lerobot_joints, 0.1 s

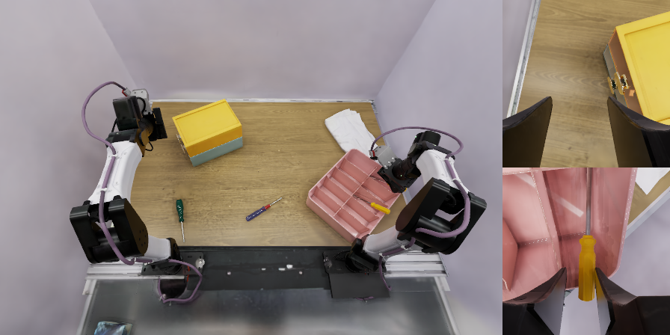R joints -32 89 62 -50 -3 -74, 248 -485 91, 22 -8 -97, 65 -73 20, 31. L joints 11 83 69 -21 0 0, 414 385 208, 80 15 -59, 18 -98 0, 60. Camera -111 44 854, 50 -1 -87, -1 -100 0
{"right_j1.pos": -31.7, "right_j2.pos": 89.0, "right_j3.pos": 62.5, "right_j4.pos": -50.4, "right_j5.pos": -2.7, "right_j6.pos": -73.8, "right_grip.pos": 36, "left_j1.pos": 10.6, "left_j2.pos": 83.3, "left_j3.pos": 69.0, "left_j4.pos": -21.0, "left_j5.pos": 0.5, "left_j6.pos": -0.1, "left_grip.pos": 70}

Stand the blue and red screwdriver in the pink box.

{"right_j1.pos": -31.9, "right_j2.pos": 89.2, "right_j3.pos": 63.8, "right_j4.pos": -52.1, "right_j5.pos": -2.8, "right_j6.pos": -74.0, "right_grip.pos": 35, "left_j1.pos": 10.6, "left_j2.pos": 83.3, "left_j3.pos": 69.0, "left_j4.pos": -21.0, "left_j5.pos": 0.5, "left_j6.pos": -0.1, "left_grip.pos": 69}
